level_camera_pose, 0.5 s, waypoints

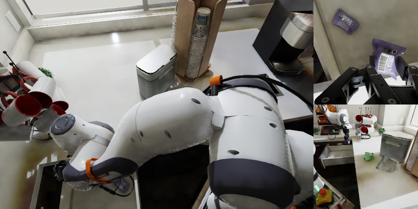R -273 739 229, -5 100 0, -100 -5 4, 40. Camera 789, -1 81 59, 100 1 0
R432685307495600500400495504040

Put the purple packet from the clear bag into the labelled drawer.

R428720306495600501400495503040
